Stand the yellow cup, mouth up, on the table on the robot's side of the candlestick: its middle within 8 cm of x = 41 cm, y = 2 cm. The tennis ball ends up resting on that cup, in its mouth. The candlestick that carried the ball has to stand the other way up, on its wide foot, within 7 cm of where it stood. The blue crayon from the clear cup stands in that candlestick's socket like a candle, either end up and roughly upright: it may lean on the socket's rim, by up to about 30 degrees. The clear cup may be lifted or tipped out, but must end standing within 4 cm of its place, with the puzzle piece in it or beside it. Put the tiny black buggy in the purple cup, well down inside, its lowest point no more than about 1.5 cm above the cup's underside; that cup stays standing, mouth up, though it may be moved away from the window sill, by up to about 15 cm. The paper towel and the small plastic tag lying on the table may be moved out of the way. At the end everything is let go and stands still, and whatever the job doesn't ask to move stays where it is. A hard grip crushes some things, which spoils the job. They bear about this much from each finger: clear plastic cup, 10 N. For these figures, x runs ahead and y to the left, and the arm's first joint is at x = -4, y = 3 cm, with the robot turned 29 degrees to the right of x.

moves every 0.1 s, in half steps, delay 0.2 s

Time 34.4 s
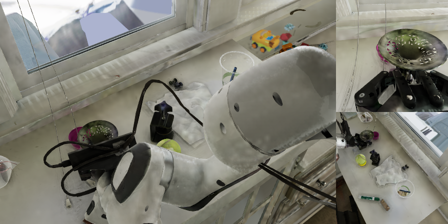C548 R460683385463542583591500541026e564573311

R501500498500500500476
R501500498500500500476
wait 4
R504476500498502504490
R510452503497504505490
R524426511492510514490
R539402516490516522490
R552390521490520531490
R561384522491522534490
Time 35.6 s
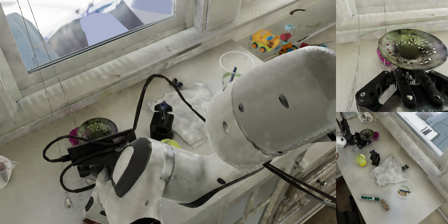C548 R460680385463544582592504540024e565571307

R551414514477538565490
R543448505464552592490
R533478497469546579490
R525498495461552590490
R519502494455556601490
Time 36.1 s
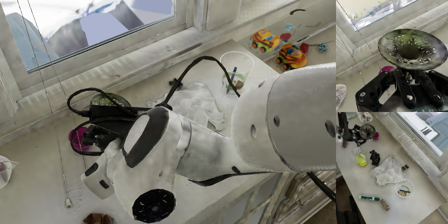C548 R465664389463542583590539521024e569568293

R516502495463546585490
R515500497460550595490
R515500497457554602490
R514498499464546583490
R514498499461550593490
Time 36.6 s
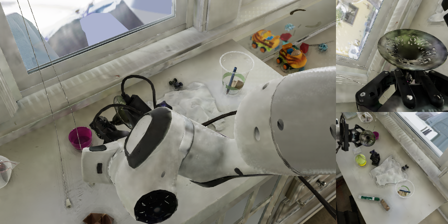C548 R466664388464542583555582483024e569568291

R513498498457554602490
R513500498463546585490
R514500496460550595490
R514500496457556602490
R515500497464546583490
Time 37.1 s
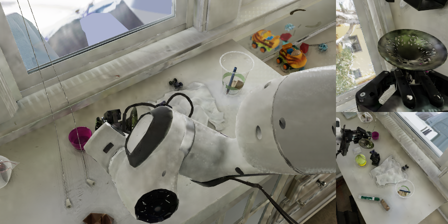C548 R466664389464542583495588453024e570568292

R514500499461550593490
R514502499457556602490
R514502499464546583490
R514502499461550593490
R514502499458556600490
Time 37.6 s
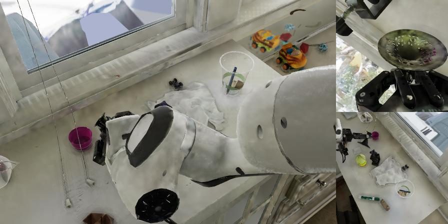C548 R466663388464543583435553445024e570568292

R514502499466546584490
R514516499480530553490
R514526499493516526490
R514532503501510512490
R512530504503506506490
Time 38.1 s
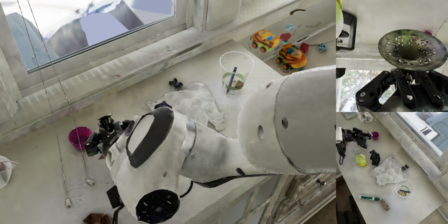C548 R467664388464543583409504459024e570568292

R508530507504504505490
R506526506
R506522506
R506522506
R507522504
